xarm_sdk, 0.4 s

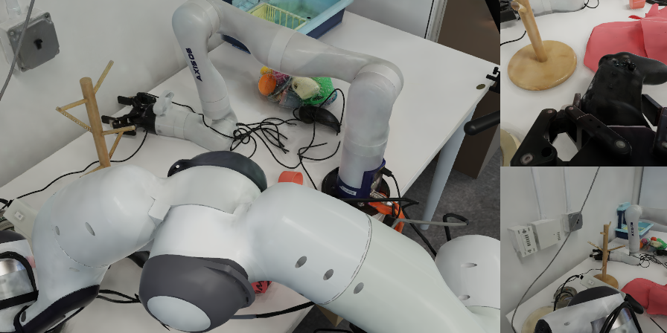R 640 201 75, 16 -81 -57, -98 -17 -3, 78. Camera -79 414 974, 55 -47 -69, -65 -76 0
arm.set_servo_cartesian([640.3, 200.7, 75.2, -177.0, -55.2, -82.6])
arm.set_gripper_position(755)

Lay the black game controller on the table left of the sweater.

arm.set_servo_cartesian([637.1, 218.0, 48.2, -179.7, -53.8, -81.5])
arm.set_gripper_position(364)
